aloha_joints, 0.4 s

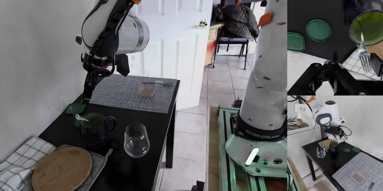R joints -14 2 19 -145 28 168 -45, 548 36 182, 37 14 -92, -39 92 -1, 58. Camera 171 507 542, 28 -79 -54, -95 -30 -5
[-0.252, 0.027, 0.338, -2.526, 0.483, 2.931, -0.784, 0.66]

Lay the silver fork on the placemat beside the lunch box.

[-0.202, 0.011, 0.386, -2.586, 0.621, 3.085, -0.870, 0.66]
